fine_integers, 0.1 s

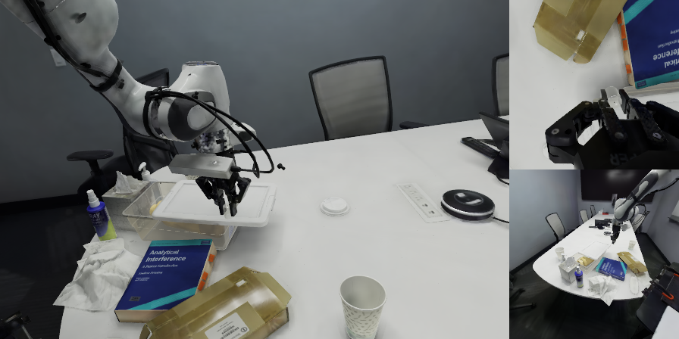R 629 -80 190, 0 -1 -100, -18 98 -1, 25. Camera 124 -537 635, 72 52 -46, 53 -84 -11
62875,-7992,18992,2774,-31237,159,2482

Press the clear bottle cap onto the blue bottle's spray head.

62117,-4004,19940,2742,-31313,83,24
